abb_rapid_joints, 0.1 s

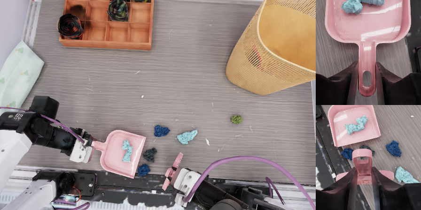R joints 78 42 34 -21 11 7, 81 -45 179, 35 81 -46, 91 -41 -2, 22. L joints 2 71 40 -72 46 110, 138 209 80, -16 -72 -67, -98 21 0, 25. Camera 161 -1 751, 18 1 -98, 7 -100 0
T_ROB_R: MoveAbsJ [78.2,41.8,34.1,-20.8,11.3,7.0], vmax, fine, tool0;
T_ROB_R: g_MoveTo 21.7;
T_ROB_L: MoveAbsJ [1.6,71.5,39.6,-72.2,45.7,110.0], vmax, fine, tool0;
T_ROB_L: g_MoveTo 25.1;

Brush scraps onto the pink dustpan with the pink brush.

T_ROB_R: MoveAbsJ [83.3,41.8,27.9,-4.1,18.3,5.8], vmax, fine, tool0;
T_ROB_R: g_MoveTo 0.0;
T_ROB_L: MoveAbsJ [1.3,72.8,37.5,-67.2,44.9,108.2], vmax, fine, tool0;
T_ROB_L: g_MoveTo 0.0;
